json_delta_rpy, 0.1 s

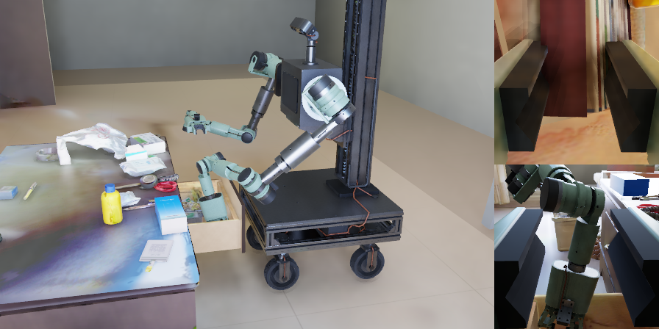R 473 -221 614, 0 100 0, 100 0 -1, 30. L 431 82 238, -24 -4 -97, -97 12 23, 26. Base. Head 0 52. Camera 734 1928 1241, -20 -92 -34, -98 22 0

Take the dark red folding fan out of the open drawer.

{"right": {"grip": 0.42}, "left": {"position": {"x": -0.8, "y": -1.4, "z": 0.0}, "rotation": {"roll": -0.1, "pitch": 0.1, "yaw": 0.1}, "grip": 0.24}, "base": {"forward": 0.0, "left": 0.0, "turn_left": 0.1}}
